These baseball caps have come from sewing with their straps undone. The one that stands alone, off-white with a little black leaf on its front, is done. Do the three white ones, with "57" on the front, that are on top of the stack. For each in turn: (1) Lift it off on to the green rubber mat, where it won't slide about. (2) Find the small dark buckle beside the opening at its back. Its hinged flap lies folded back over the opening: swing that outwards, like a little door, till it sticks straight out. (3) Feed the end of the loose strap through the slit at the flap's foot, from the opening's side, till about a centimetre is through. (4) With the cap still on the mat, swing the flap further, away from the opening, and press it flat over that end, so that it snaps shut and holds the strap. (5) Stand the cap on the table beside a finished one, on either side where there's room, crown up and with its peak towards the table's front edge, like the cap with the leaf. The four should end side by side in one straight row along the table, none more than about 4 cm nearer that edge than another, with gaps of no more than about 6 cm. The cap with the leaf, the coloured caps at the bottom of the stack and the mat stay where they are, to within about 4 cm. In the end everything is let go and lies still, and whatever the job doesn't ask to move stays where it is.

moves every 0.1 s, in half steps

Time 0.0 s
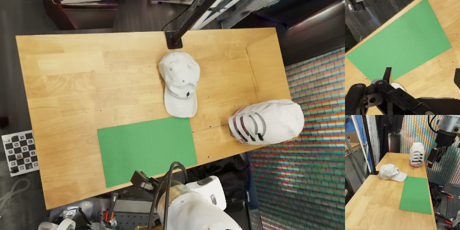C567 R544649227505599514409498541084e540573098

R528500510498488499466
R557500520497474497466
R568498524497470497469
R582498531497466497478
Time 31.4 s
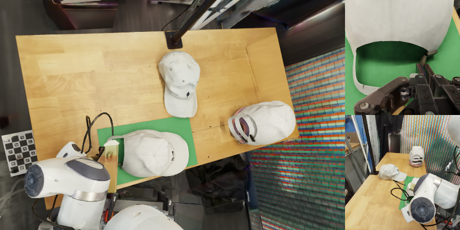C567 R528719233561579505503504400003e541569184

R513496494495442502497
R512496496496444501497
R514496496496444501497
R514496496493444502497
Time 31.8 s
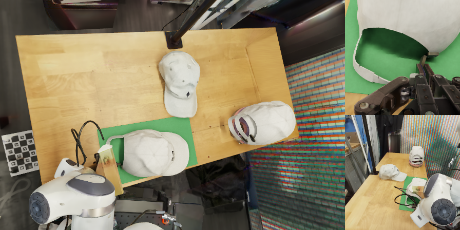C567 R528719232557580518528502404003e541567179

R514494496493444502497
R513494500495462502497
R514494503497478501497
R513494506499490502497
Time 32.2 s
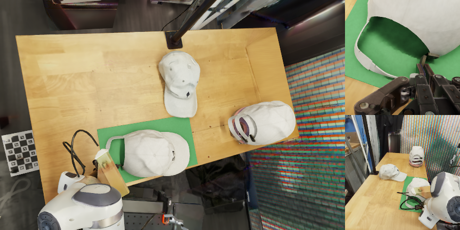C567 R529719230551581527549498413003e542564174

R507494509
R505494510
R504494512
R505496510
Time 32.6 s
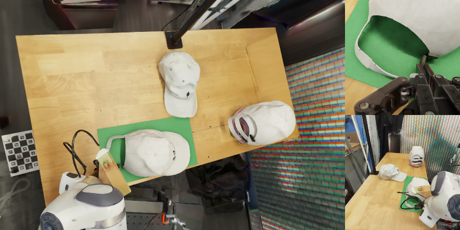C567 R529719231550582528550499414003e542564174

R504496508
hold
hold
hold
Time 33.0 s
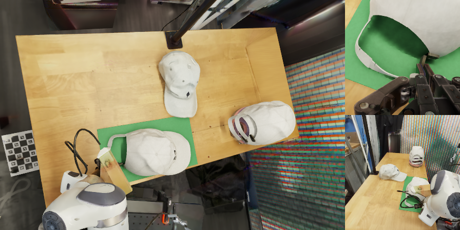C567 R530718232550582529550499414003e543564173

hold
hold
R498500499501500498514
R498500499501500498508
R498500499501500498507
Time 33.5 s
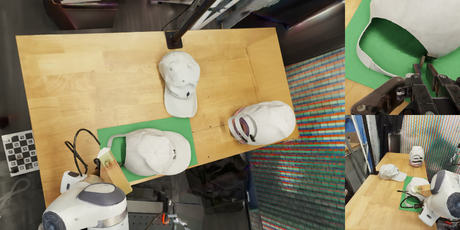C567 R530718232550582529551499414013e542564173

hold
hold
hold
hold
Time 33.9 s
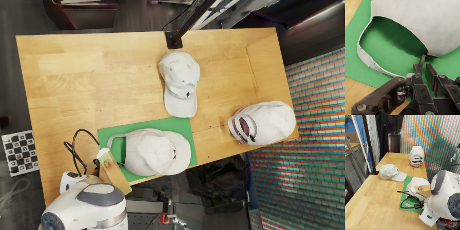C567 R529718232550582529551499414011e542564173

hold
hold
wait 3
R497482501
R499460502
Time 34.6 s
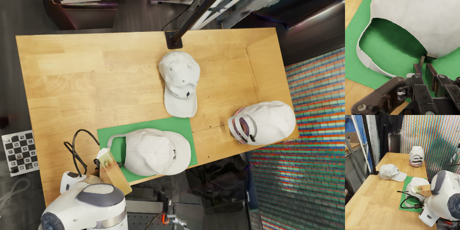C567 R530718232551581529550499414011e542564172

R498454506501514503500
R497454508502524501500
R495466509502534501522
R490480511500542500522
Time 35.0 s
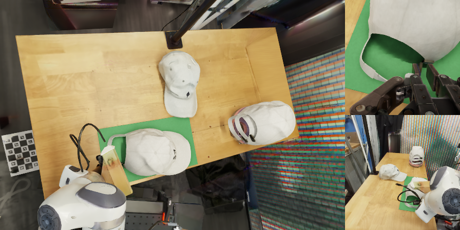C567 R531712233554581523538501408018e542562168

R487490514500548500519
R482500515499552502510
R478510514499554504500
R476516513499556504500
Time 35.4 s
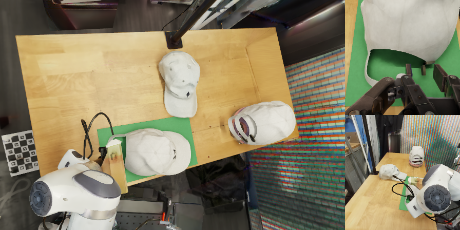C567 R530709235558580513518504402033e542563171

R478516516499556504500
R478516516499558504500
R481516517499558504500
R481516517499558504500
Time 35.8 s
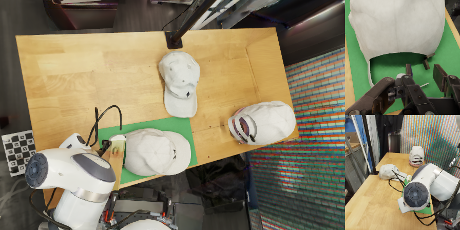C567 R529709237559581497487506401033e542566178

R483516519499558504500
R481516519499560504500
R481516519497560503500
R481514519497560503500
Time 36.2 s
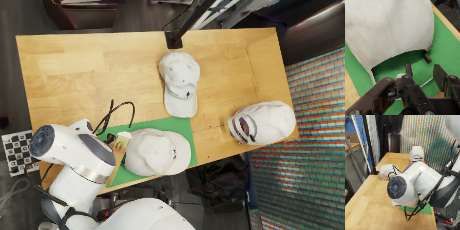C567 R528710239556582485463508407033e542569184

R481514519499558504500
R481514519498558506500
R481512519498558506500
R483510519498560506500
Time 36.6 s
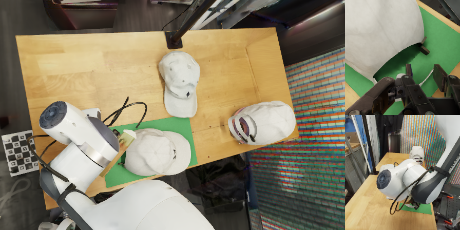C567 R526710242548583470436509424033e543572189

R483510519499560504500
R485510520499560504500
R483510519499558504500
R482510521498558506500
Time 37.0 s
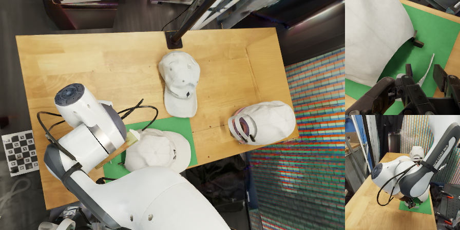C567 R525710244539584461419510442033e544574192

R482510521498558506500
R484508522498560506500
R484508522498560506500
R484506522498560506500
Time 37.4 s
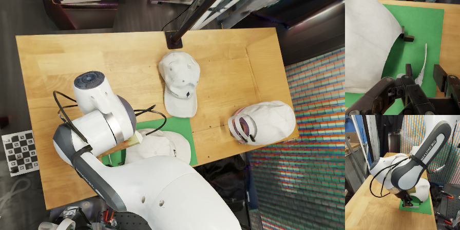C567 R523711246526585454406510467033e546576194

R488506517496542505500
R490506511496526505500
R491506507496514505500
R490506505496510505500
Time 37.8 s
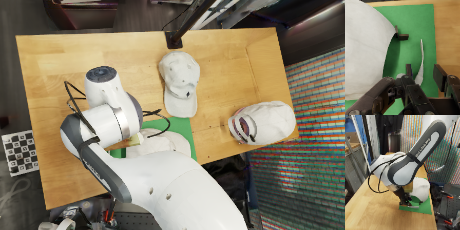C567 R522711247518585451402510482033e548577196

R492506506496508505500
R492506506496506505500
R494506504497504503500
R497504503
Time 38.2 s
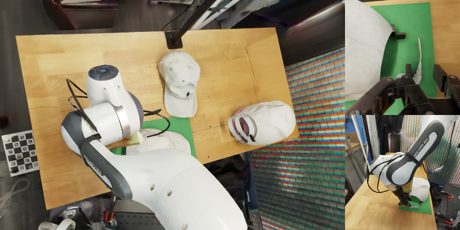C567 R522712248516585450402509484033e548577196

hold
hold
R496498499
R499496497
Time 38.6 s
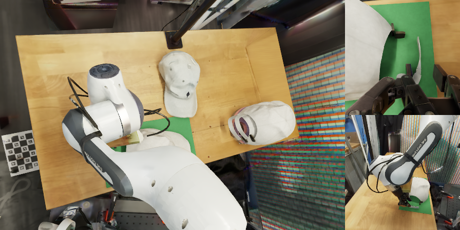C567 R521712248515585449401508485033e548578197

hold
hold
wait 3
R508506477492502499500
R511516457484504497500
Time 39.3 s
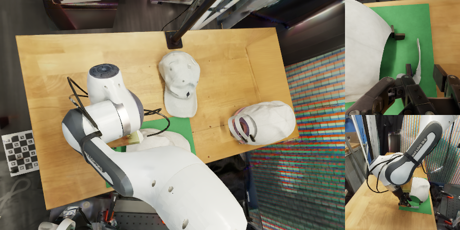C567 R522712247515584447402508485033e549578198

R511526455484504497500
R509538461486504497500
R505542472492504499500
R505542480
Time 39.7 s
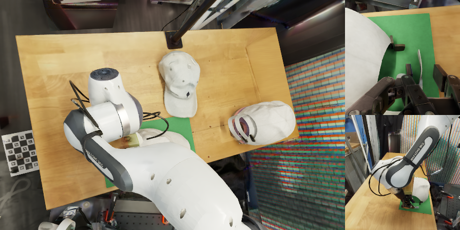C567 R523715242515580441401508485033e549580200

R504532489
R504524495
R504516501
R503514503
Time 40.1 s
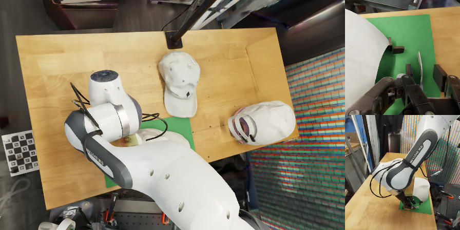C567 R523717240515579440401507485033e549582201

R503512503504502499467
R503512503504502499467
R504512501503502499470
R503510499503500499479
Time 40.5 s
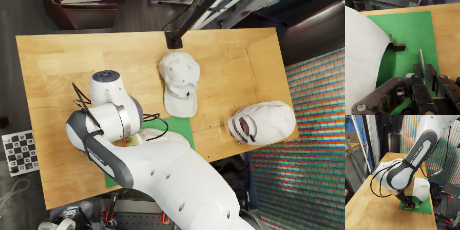C567 R523718241514579441401508486008e549582201

R501506498501500498488
R499502497
R499502497
R499502497
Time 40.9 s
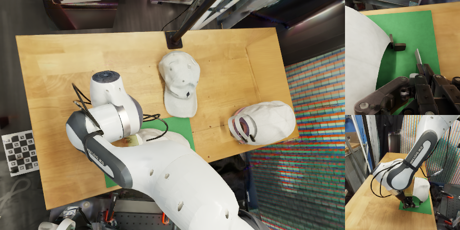C567 R523718241515579441401508486003e549582201

R499502497
R499502497
R499502497
R499502497
R501496498500496500497
R503490499502494501497
R508490501503480497497
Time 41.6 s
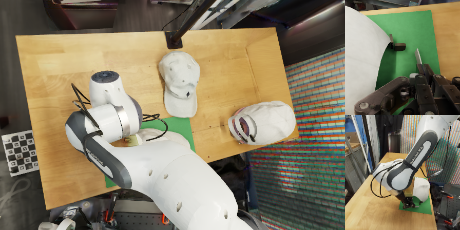C567 R523718241515579441401509486003e549582201

R512490502506466496497
R520492505508454494497
R525492509510450495497
R529492508510450495497
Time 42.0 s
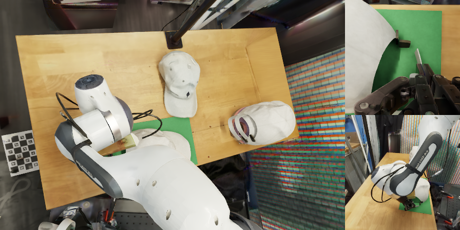C567 R523718241527580447406512469003e545581200

R535492510510452495497
R540494507508466496497
R544494507505476498497
R547494506503486499497
